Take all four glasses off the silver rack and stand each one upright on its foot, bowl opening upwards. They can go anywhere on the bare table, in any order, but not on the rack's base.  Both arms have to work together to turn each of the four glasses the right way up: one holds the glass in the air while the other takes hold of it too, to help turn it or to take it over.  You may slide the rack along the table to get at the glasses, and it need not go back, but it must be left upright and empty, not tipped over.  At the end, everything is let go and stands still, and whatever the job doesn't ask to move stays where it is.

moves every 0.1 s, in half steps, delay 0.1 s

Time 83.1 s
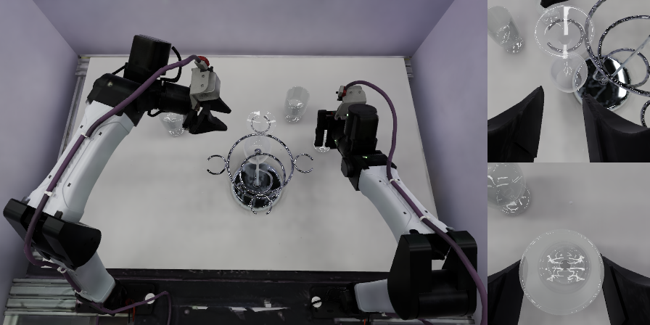C570 R565689347495561579600501506076 L496650333591542498497500400036

R501474484 L545558496504500476500
R501458484509500500500 L553528498511502468500
R500424473514500502500 L555490502519506462500
R502396468519500502500 L555468502520510459500
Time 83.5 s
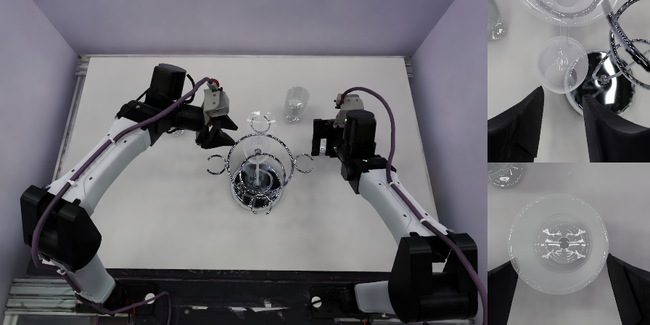C570 R566694342495567574600501506086 L499668333592540497501491400036

R503392461519500502500 L549460500519514462500
R501390470516500501500 L545460496516516465500
R499402480512500501500 L538472490510518470500
R499412489509500500500 L531488487506518477500
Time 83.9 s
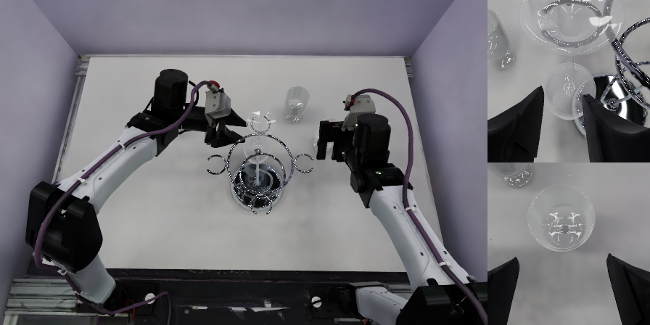C570 R566681334495564577600501506086 L506667334597524497498498400036

R501408502512500501500 L526500485502516481500
R500404509516500501500 L521500485502514486500
R501414515519500502500 L523498484501516484500
R498428519519500502500 L526498485502518481500
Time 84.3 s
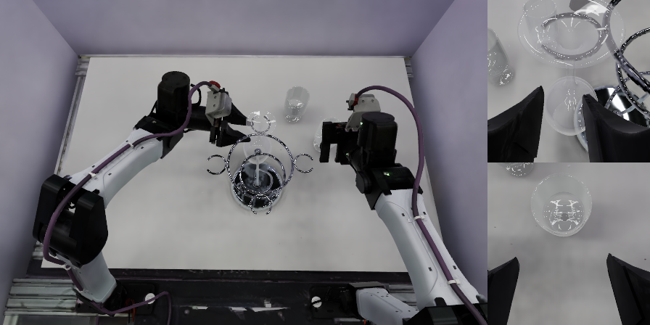C570 R566676331495567574600501506086 L509667335598517493493498400036

R497438521519500502500 L528500484501520479500
R496440524521500501500 L521502483501516484500
R498436528523500502500 L520498481502516486500
R499434530523500502500 L520494481502516486500
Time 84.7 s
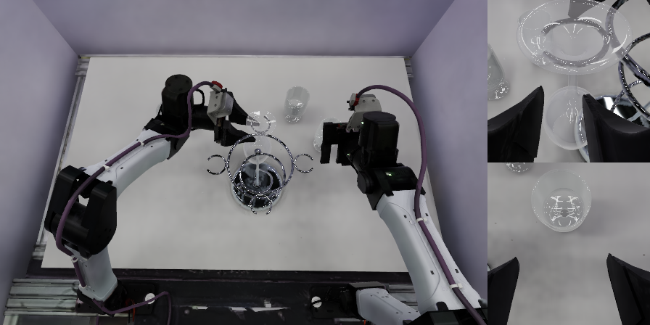C570 R567675330495568573600501506086 L512668335599509488488498401036

R500438527523500502500 L521494483503516483500
R498450523519500502500 L523498484501516484500
R496472515512498501500 L517496485503512487500
R498492510 L511488486504510491500
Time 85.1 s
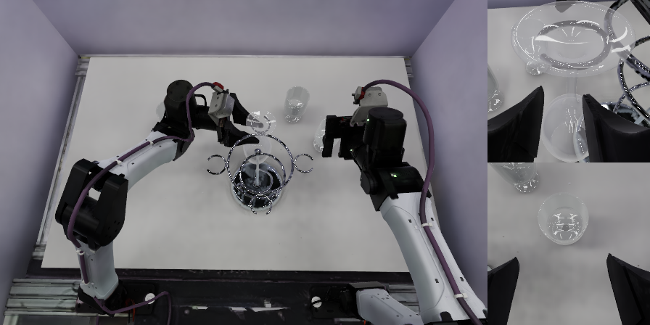C570 R566669332495562578600501506086 L515669334598503483483498401036

R497504504 L506480486508506494500
R498508501 L504482489506504495500
R498508501 L504488491505504497500
R497510499 L504490491505504497500
